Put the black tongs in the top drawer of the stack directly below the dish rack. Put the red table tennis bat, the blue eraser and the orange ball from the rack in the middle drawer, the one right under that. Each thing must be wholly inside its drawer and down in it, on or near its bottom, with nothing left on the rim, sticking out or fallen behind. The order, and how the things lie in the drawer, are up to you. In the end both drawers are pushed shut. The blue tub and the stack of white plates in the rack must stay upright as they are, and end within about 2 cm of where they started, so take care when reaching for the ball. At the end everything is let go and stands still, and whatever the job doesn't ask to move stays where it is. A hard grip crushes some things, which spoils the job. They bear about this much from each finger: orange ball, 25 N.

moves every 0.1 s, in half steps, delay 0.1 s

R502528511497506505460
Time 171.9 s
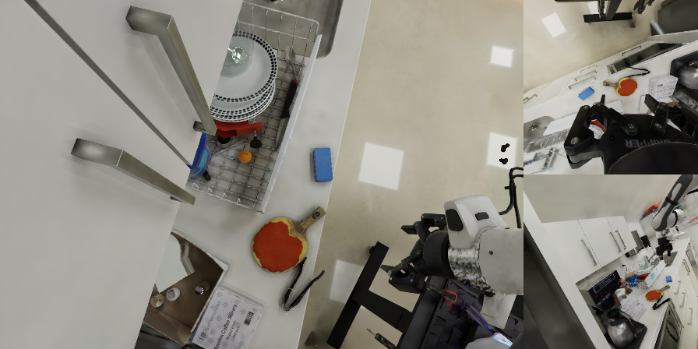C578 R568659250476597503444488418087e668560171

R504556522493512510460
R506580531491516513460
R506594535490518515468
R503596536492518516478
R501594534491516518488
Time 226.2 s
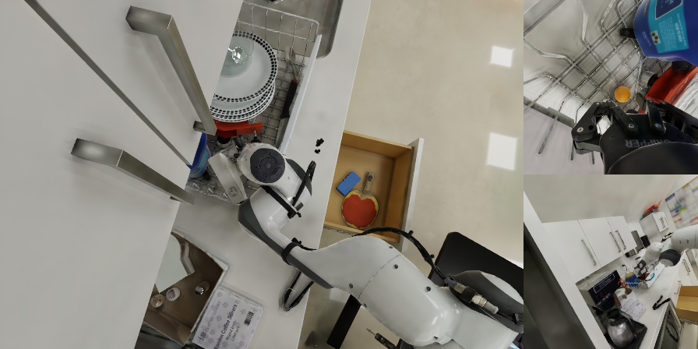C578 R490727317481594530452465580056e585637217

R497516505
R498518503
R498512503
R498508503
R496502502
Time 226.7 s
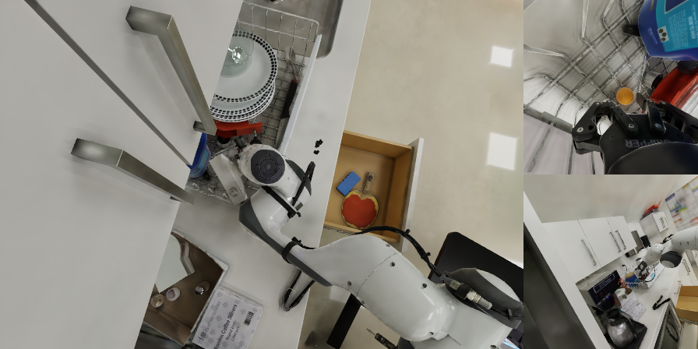C578 R490730317481594530452465580056e585640218

R496500502
hold
hold
hold
hold
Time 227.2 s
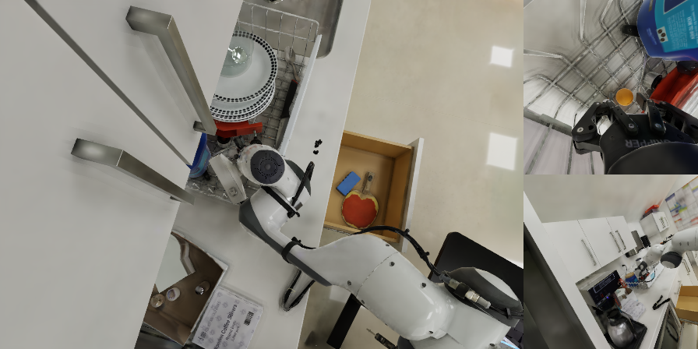C578 R489730317481593530453464580056e585640218

hold
hold
hold
hold
R503498499501500498482
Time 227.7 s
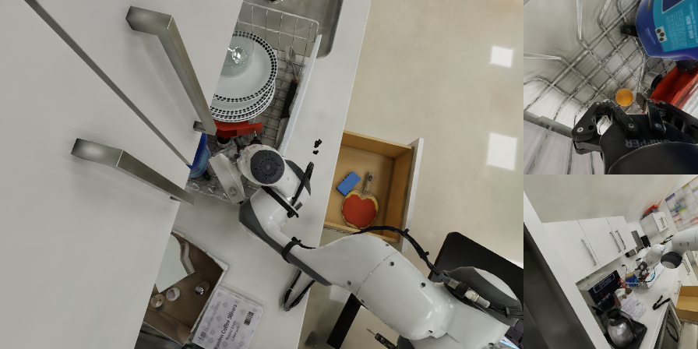C578 R489730318481593530454464581056e585641219

R503498499501500498482
R503498499501500498485
R503498499501500498495
hold
hold
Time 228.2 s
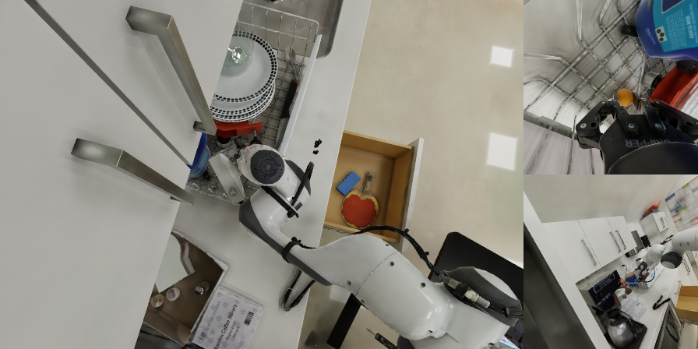C578 R489730318481593530454464581038e585641219

hold
hold
hold
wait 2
R501472498
R501444498
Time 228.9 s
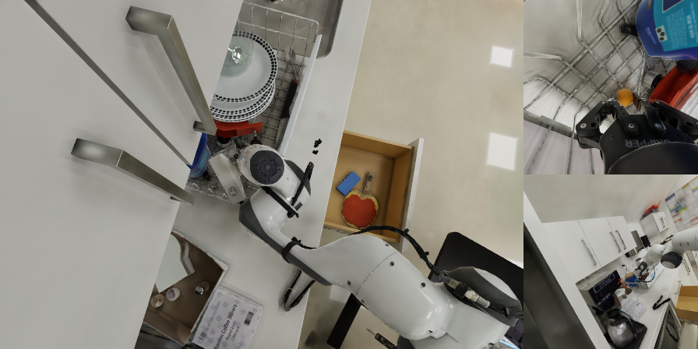C578 R489730318481593531454464581038e585640218

R503418499
R507404497
R514400493
R521402487496500495500
R533388483494500494500
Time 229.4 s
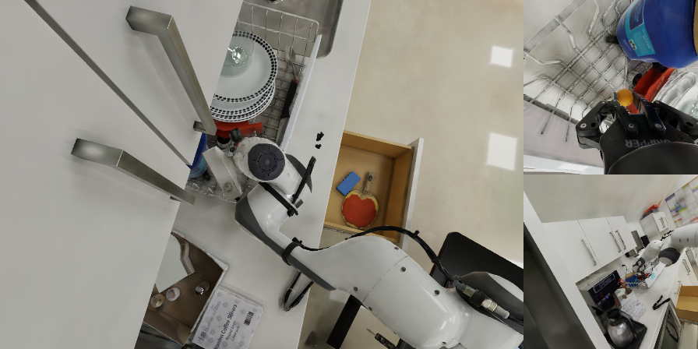C578 R487715319479592533455461580038e585632217

R542372480494498494500
R539404481494498494500
R533442479494496494500
R528482480494496494500
R523506484494496494500
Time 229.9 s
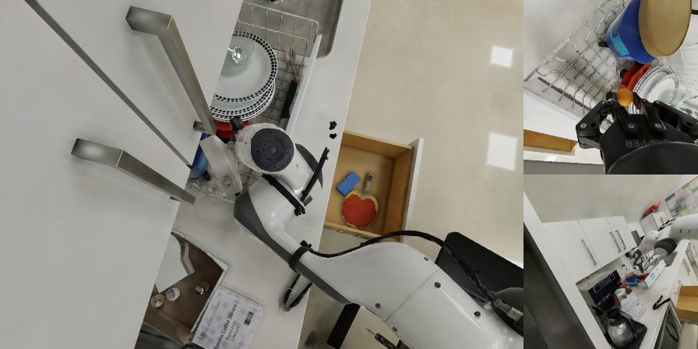C578 R489696319479592533456462581038e586618214

R518510488496496495500
R514506490496496495500
R510498492
R506492494
R502492497
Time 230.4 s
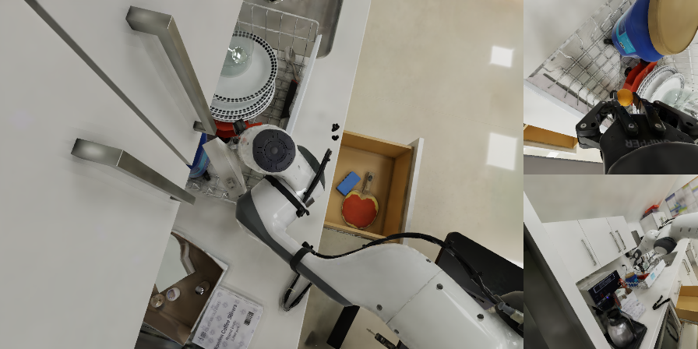C578 R492698317481593531454464581038e586616213

R501494498
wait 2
R497504501
R497504501
R497502501
R496502502
R496502502
R496502502
R496502502
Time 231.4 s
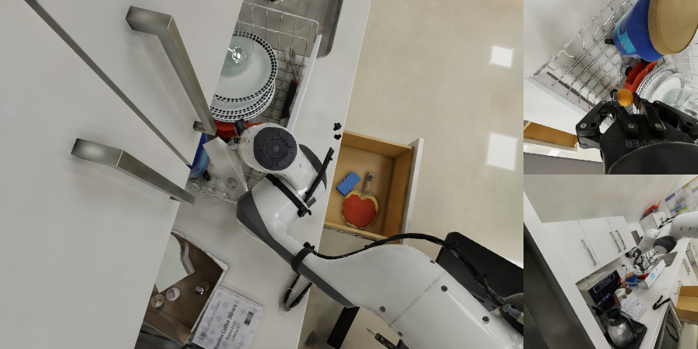C578 R492697317482594530454465581038e586615213

R496502502
R496502502
R498502503
R498502503
R498502503
R498502503
R496500502
R496500502
R496498502
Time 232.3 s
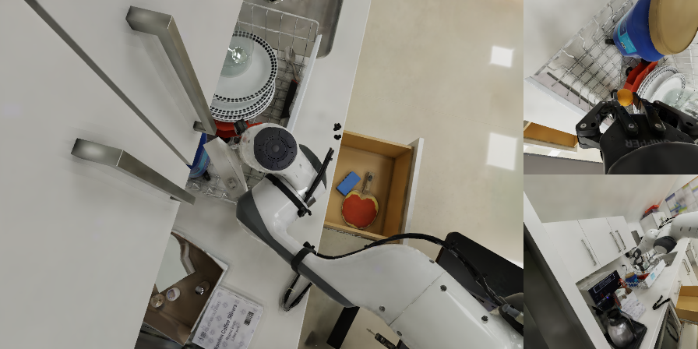C578 R492698317482594530454465582038e586615213

R496498502
hold
hold
hold
R532472492
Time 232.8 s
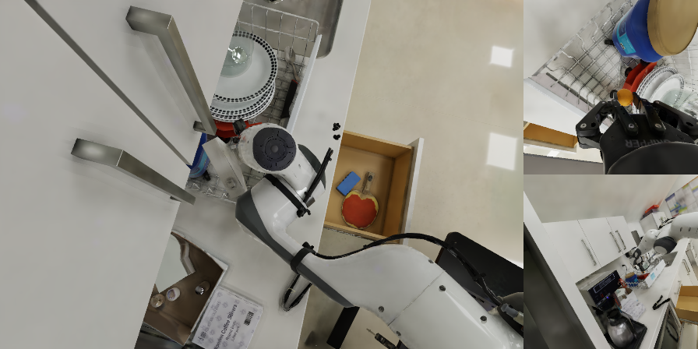C578 R492697317481594530454465581038e586616213

R563442484498504499500
R589444475494506498500
R606454460491506499500
R614472448489506498500
R617496443489506498500
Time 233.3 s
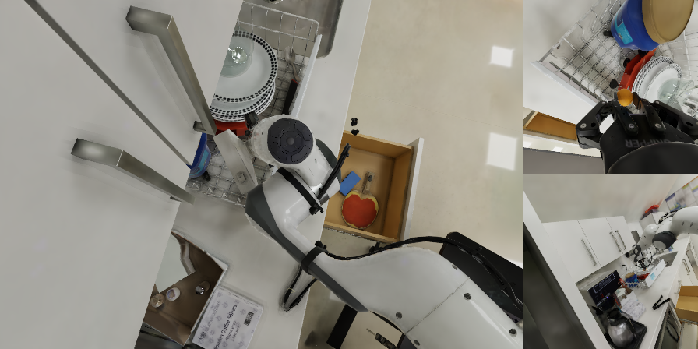C578 R501690319484594531456465583038e588607210

R618510439489506498500
R615518440489504498500
R614526441491504499500
R610528443491504499500
R606532446491504499500
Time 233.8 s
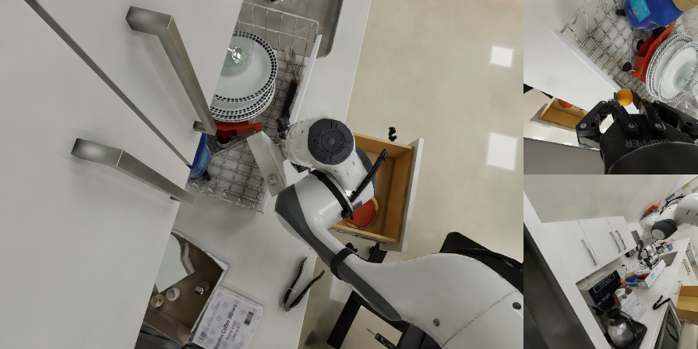C578 R520693315488595527459470586038e594595205

R602536448491504499500
R598540450493504500500
R594542452493504500500
R593542454493504500500
R590542455492504502500
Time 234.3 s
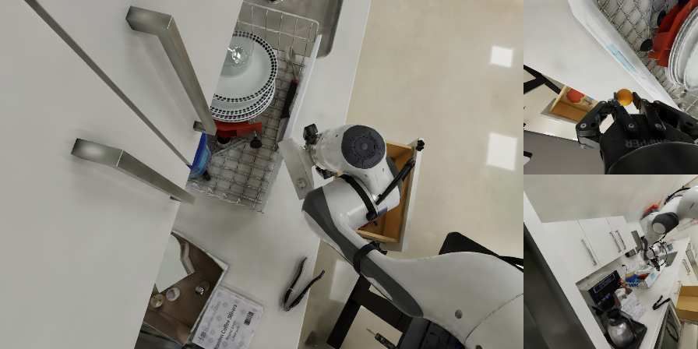C578 R538701312492597524463475589038e597589204

R588540458492502502500
R590540459493502503500
R589540461493502503500
R587540460493504503500
R583542459492504502500
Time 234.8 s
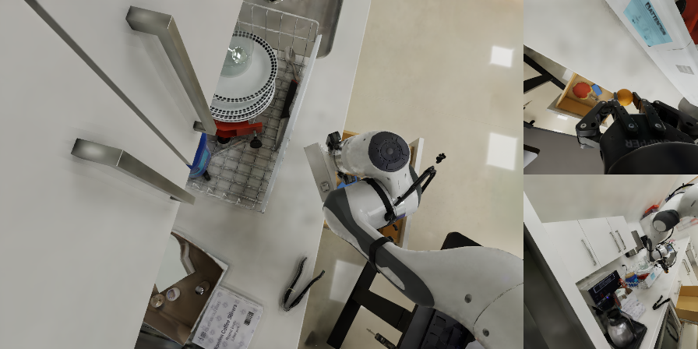C578 R555711310496598521467479592038e600587205

R580542460492502502500
R577542460493502503500
R577542460493502503500
R576544462493502503500
R573546462493502503500
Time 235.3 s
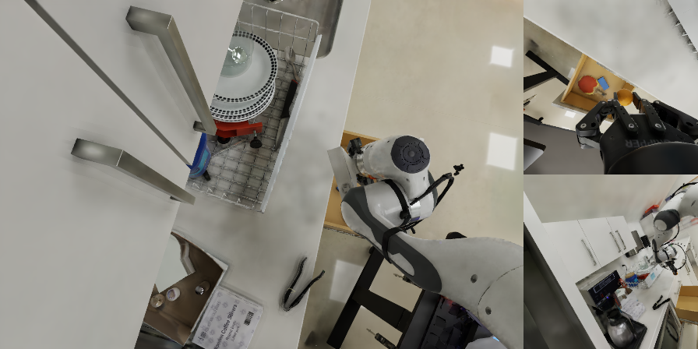C578 R571721308499599517471483594038e602587208

R571550466493502503500
R570554467493502503500
R568558471494502501500
R565562474496502499500
R564568476496504499500
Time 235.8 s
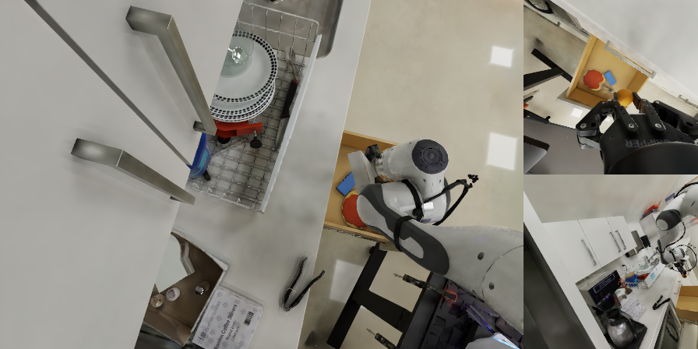C578 R585729306500599513474488596038e604588213

R562570479496504499500
R561572481496502499500
R560574482496502499500
R556574484496502499500
R552576487496502499500
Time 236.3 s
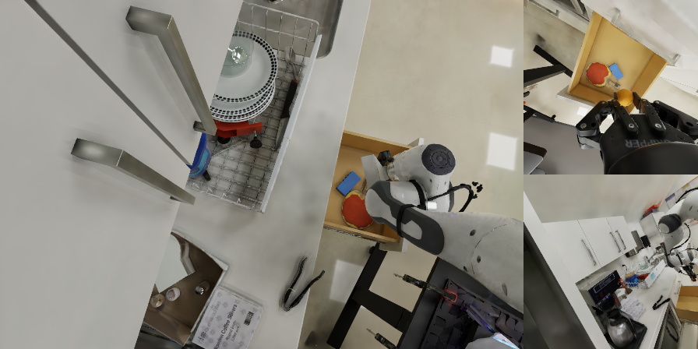C578 R600744304503600509479492598038e605595221

R547578491496502499500
R542580494496504499500
R540584498
R538586501497504501500
R538586501497504501500
